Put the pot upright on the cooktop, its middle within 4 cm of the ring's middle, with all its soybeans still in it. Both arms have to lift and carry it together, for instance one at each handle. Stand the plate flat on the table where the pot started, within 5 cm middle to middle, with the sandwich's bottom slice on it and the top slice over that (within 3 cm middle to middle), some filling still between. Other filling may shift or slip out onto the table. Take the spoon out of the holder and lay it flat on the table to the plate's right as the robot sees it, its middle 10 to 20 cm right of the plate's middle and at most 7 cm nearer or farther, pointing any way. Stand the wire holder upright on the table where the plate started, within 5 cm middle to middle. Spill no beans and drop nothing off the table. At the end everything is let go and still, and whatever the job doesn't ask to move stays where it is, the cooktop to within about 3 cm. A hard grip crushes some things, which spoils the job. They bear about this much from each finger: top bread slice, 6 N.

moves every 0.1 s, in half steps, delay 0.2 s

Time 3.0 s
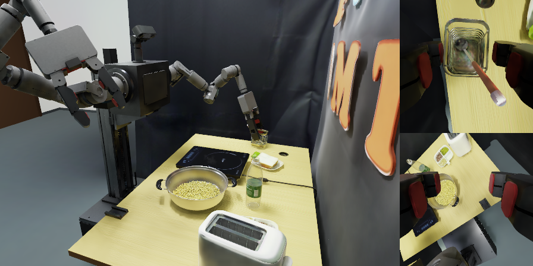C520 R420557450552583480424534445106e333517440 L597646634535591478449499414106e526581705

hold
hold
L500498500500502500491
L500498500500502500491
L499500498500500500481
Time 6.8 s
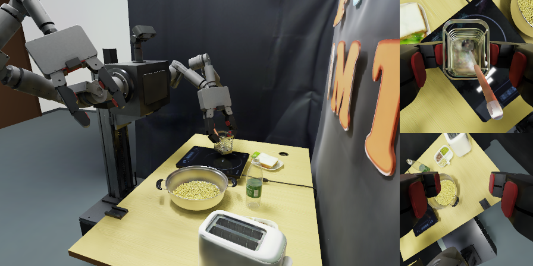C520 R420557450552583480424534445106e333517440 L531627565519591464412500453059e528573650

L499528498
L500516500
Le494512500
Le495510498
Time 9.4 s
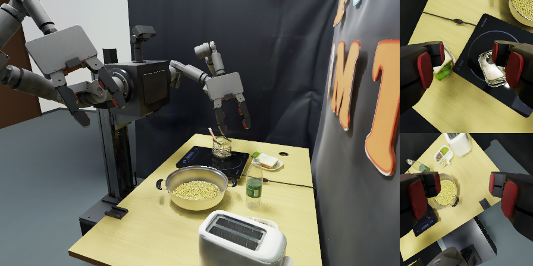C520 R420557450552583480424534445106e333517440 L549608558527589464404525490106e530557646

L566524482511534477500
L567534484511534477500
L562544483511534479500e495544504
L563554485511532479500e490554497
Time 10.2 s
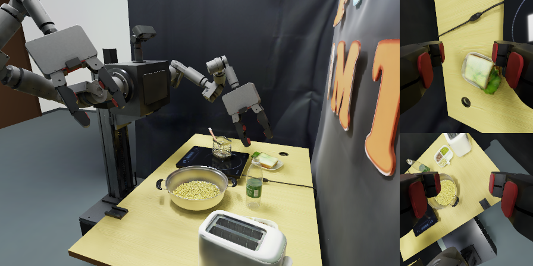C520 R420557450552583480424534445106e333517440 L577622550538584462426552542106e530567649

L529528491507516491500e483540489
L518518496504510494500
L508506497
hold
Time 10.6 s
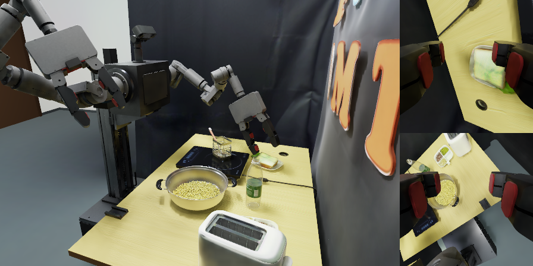C520 R420557450552583480424534445106e333517440 L585632550540584463437555555106e528573650

hold
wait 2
L500504489
L503508480
L507516457
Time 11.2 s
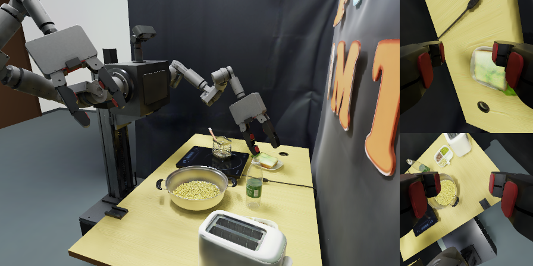C520 R420557450552583480424534445106e333517440 L586632549540583462439555556106e528573649

L511524438500502500500e478496451
L508542446e477510462
L504558464
L501554480
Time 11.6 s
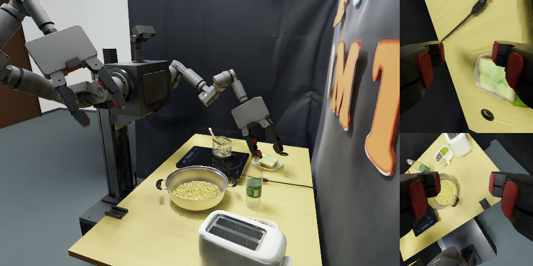C520 R420557450552583480424534445106e333517440 L588636540540583462439556557106e525573643

L499558496
L503544501
L504534505
L511516513
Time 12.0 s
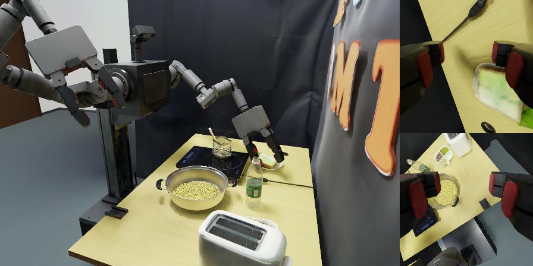C520 R420557450552583480424534445106e333517440 L588647536540583461440556557106e523577641

L517504517
L523500515500496500500
L524500513500490500500
L529500515499484498500e493498486
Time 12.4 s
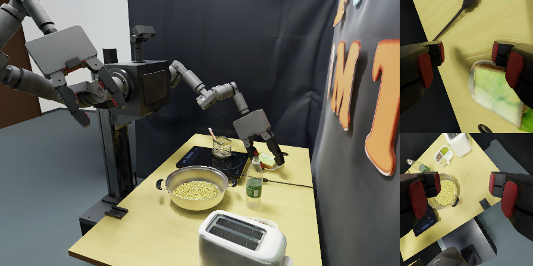C520 R420557450552583480424534445106e333517440 L591651539540583462439556556106e523579643

L537500518499478498500
L538500522500478500500
L537498525500480500500
L500500500500500500500
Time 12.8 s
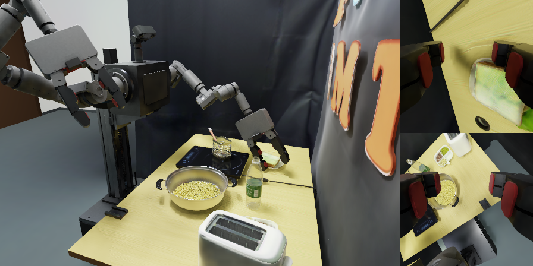C520 R420557450552583480424534445106e333517440 L598651542545583467433556548106e522578641

L500500500500500500500
L512500508
L505498502
hold
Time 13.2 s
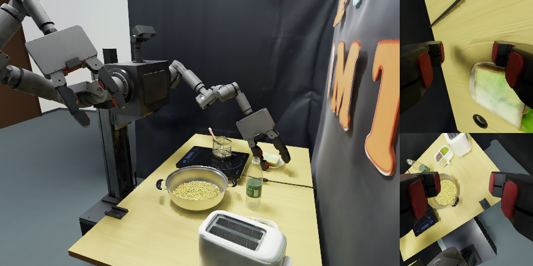C520 R420557450552583480424534445106e333517440 L599651543546583468431556546106e522577640

hold
L506498504
L511494507500496500500
L521496516500488500500
L530498523500482500500
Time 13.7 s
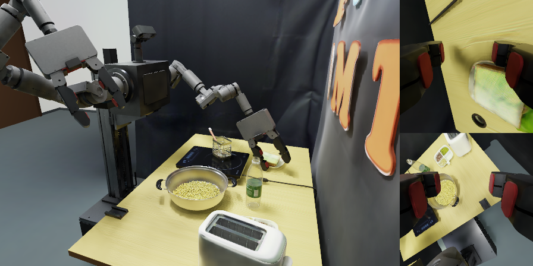C520 R420557450552583480424534445106e333517440 L600651544547583469430556545106e522577640

L533498532500480500500
L535498538500480500500
L537498548500484500500
L535500553500488500500
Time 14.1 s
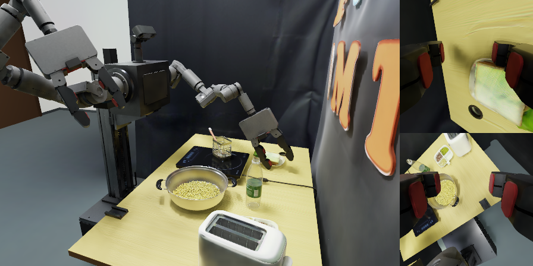C520 R420557450552583480424534445106e333517440 L607651550550583476425556536106e522575639

L534500562500492500500
L529500566
L518500549
L509502531
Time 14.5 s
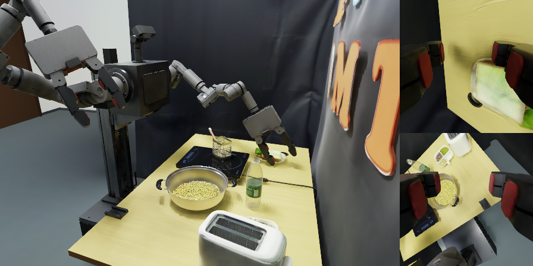C520 R420557450552583480424534445106e333517440 L614649561552583479423556529106e524575643

L500498504
L494492485
L494494485
L498498494
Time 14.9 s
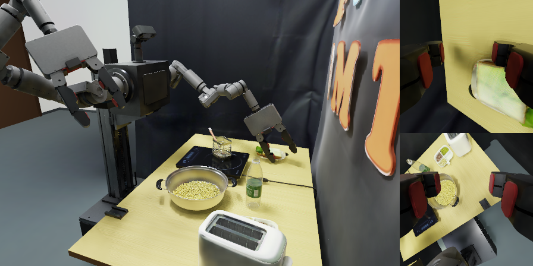C520 R420557450552583480424534445106e333517440 L616650567552583480422556529106e526577648

hold
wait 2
L501486497500500500460
L501472497500500500460
L504444494502502499460
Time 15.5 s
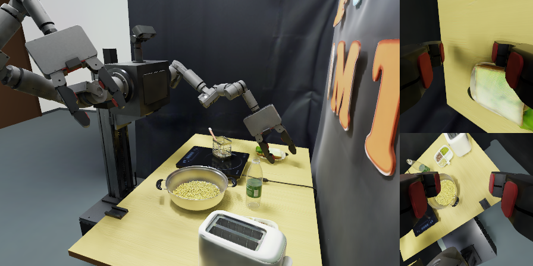C520 R420557450552583480424534445106e333517440 L615649565552583480422556530077e525576646

L508422493504504499460
L517418500512514491496
L521430511521522488473
L527464522529528487500
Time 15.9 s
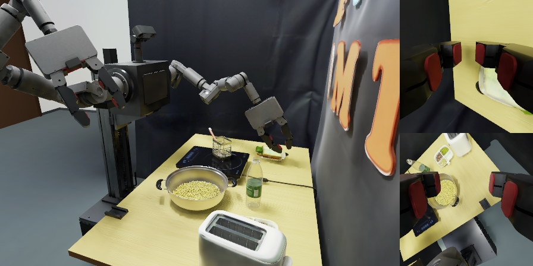C520 R420557450552583480424534445106e333517440 L617636564553583480425556533016e526568644

L531490525535532485500
L531508531541534485500
L531512531543536484500
L533516531543538484500e492518490
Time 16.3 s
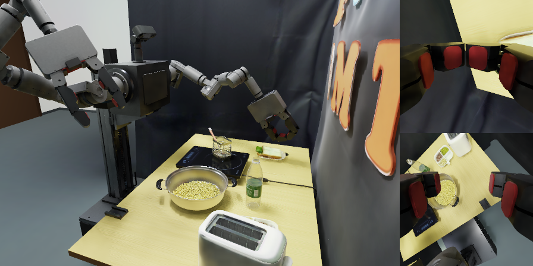C520 R420557450552583480424534445106e333517440 L623630569558581487441552561001e527561642

L533516532543538484500e491530493
L533516532545536483500
L531518533545536483500
L531516533543538484500
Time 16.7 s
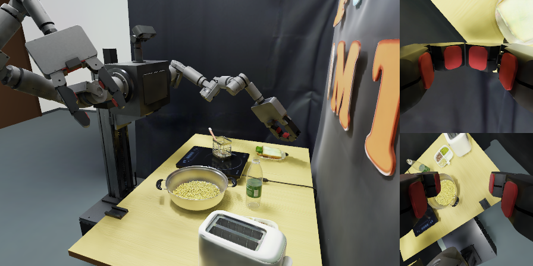C520 R420557450552583480424534445106e333517440 L630633576565576496467533588001e526564641

L533516532543536484500e499544522
L533528532544534486500e493552515
L530540529542532487500
L527546520533524490500
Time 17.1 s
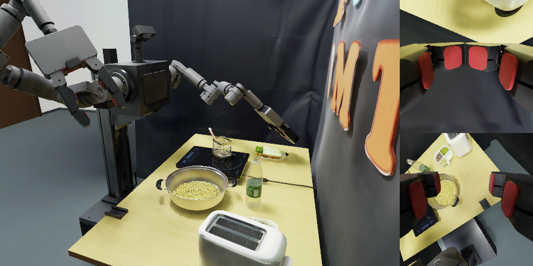C520 R420557450552583480424534445106e333517440 L637636583574568501495504600001e527570645

L523556515526518495500
L513542506516510496500e481532488
L507524502509506497500e480532486
L503514501
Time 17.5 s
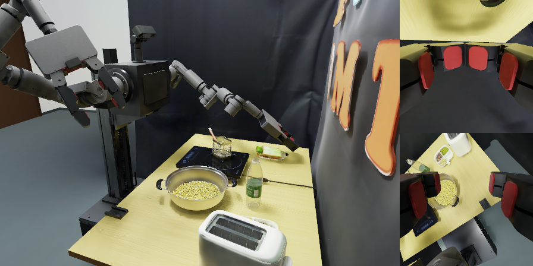C520 R420557450552583480424534445106e333517440 L642646587578563503511481598001e525576646

hold
hold
hold
hold
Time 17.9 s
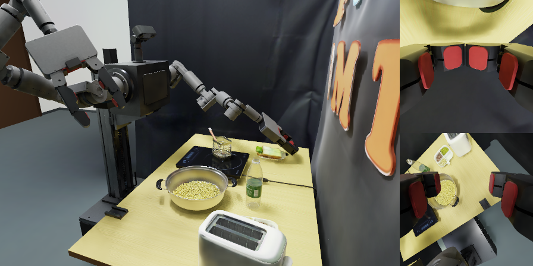C520 R420557450552583480424534445106e333517440 L642650586578562503513478597001e523580644

L498510501501500504500
L499520503503500508500
L498536505505500513500
L495550504507502519500e482460445
L488548502506502515500e483480459
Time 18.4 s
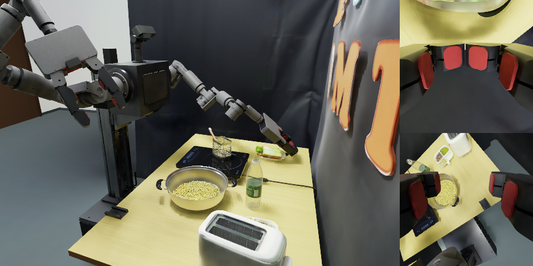C520 R420557450552583480424534445106e333517440 L642653588576565505514476596001e522579642

L481540501503502508500
L479524506
L476510511
L471506519501498504500
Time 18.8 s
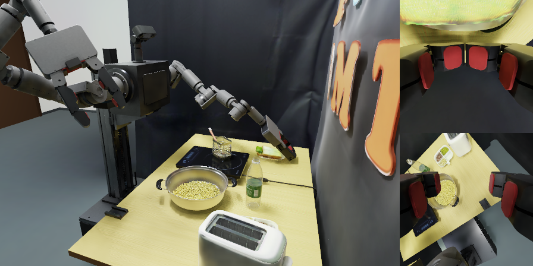C520 R420557450552583480424534445106e333517440 L639661588571571506517475595001e520576637

L466504519503500508500
L445506525507500514500
L429506533510500522500
L416506539513498525500
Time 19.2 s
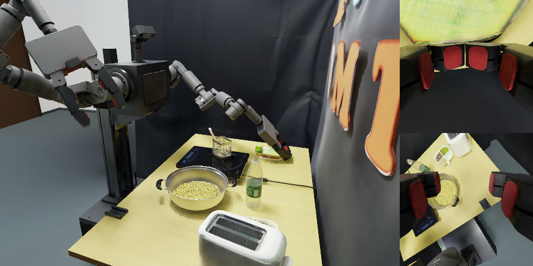C520 R420557450552583480424534445106e333517440 L633661591568573507519474595001e521581642

L410506544516496526500
L410502546517496523500
L408500540517498523500
L409502538513498525500
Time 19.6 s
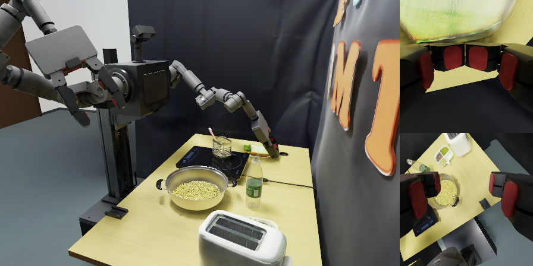C520 R420557450552583480424534445106e333517440 L616662600554582516522467592001e522579641

L406506539512500527500
L409506542512498526500
L411506541511498524500e508486505
L421502540508494521500e511486507
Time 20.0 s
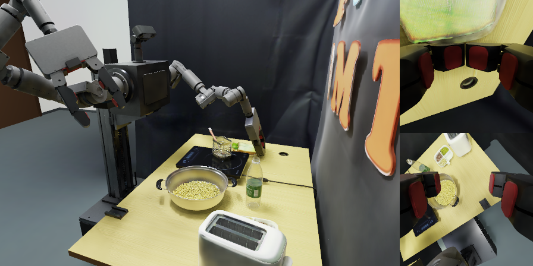C520 R420557450552583480424534445106e333517440 L597663608538589526527463589001e521577639

L420506542508490521500
L418504537507494519500
L408504534507498519500
L500500500500500500500
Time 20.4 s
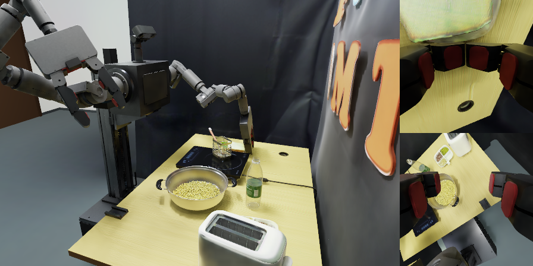C520 R420557450552583480424534445106e333517440 L582664615525592532528462588001e522575640

L500500500500500500500
L545496494499496492500
L525498493
L515498494
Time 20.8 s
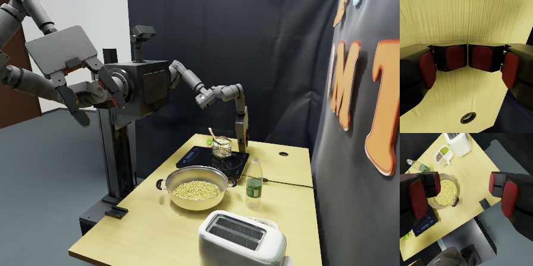C520 R420557450552583480424534445106e333517440 L573665617519592534530462587001e521577640

L533498496
L526496495
L546496498
L523494494
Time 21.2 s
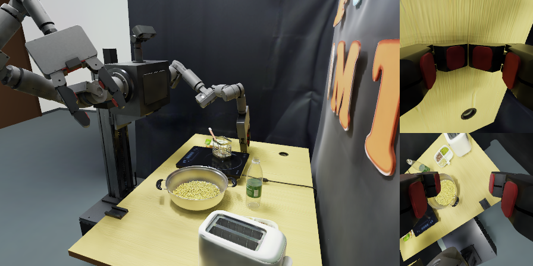C520 R420557450552583480424534445106e333517440 L574664616519592534531462587000e521575639

L542494497498496494500
L522496496e503482497
L506498498
hold
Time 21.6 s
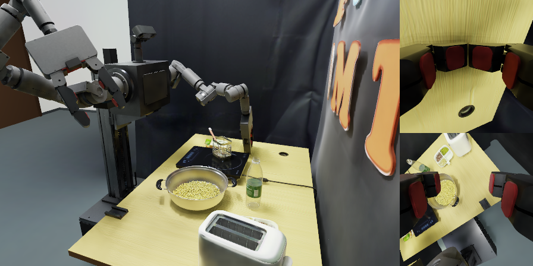C520 R420557450552583480424534445106e333517440 L580663616520592533529462588000e522571637

hold
hold
L490500508501500502500
L478500515
L454502532504500505500
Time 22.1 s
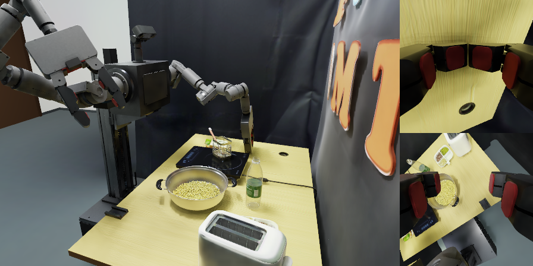C520 R420557450552583480424534445106e333517440 L580663615520592533529462588000e522571637

L434502546505500507500
L427502550503500509500
L425504551503500509500e506540545
L445502535504500505500e506522534
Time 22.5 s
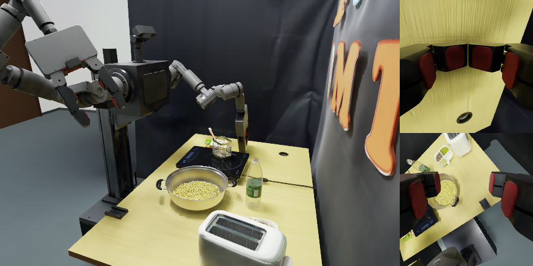C520 R420557450552583480424534445106e333517440 L570663622517592535531462587000e523579643

L465502526
L485500510
L495500504
hold
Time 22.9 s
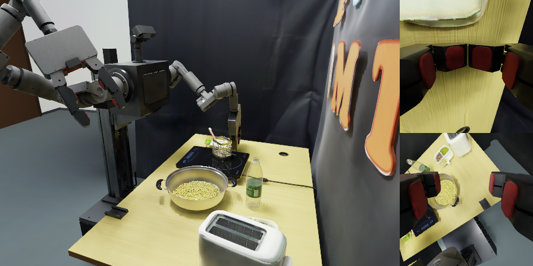C520 R420557450552583480424534445106e333517440 L560663628514592536532461586000e523584649

hold
Le517476513
Le532452524
L496504501e534444524
Le534434522
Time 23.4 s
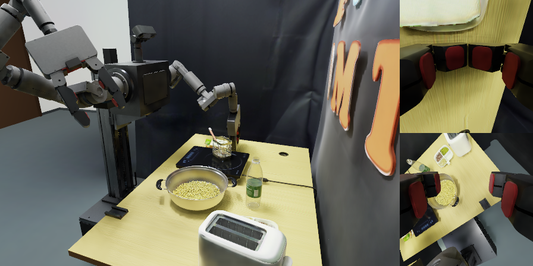C520 R420557450552583480424534445106e333517440 L559664629513592537532461586000e525582651

L502498506e532426522
L502498510
L498502511
L497502510
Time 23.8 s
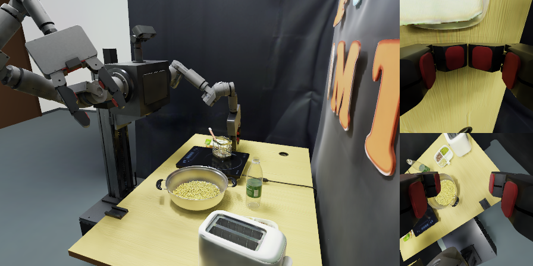C520 R420557450552583480424534445106e333517440 L559663627514592536534462586000e530573654

L498502505
hold
hold
hold
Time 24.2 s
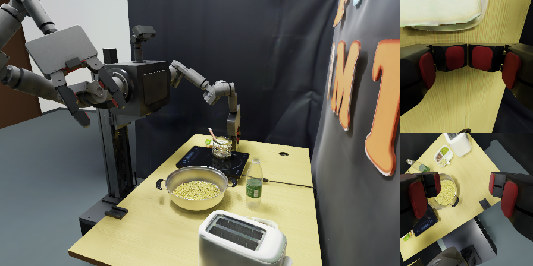C520 R420557450552583480424534445106e333517440 L559664628514592536533461586000e531571655

hold
hold
hold
hold
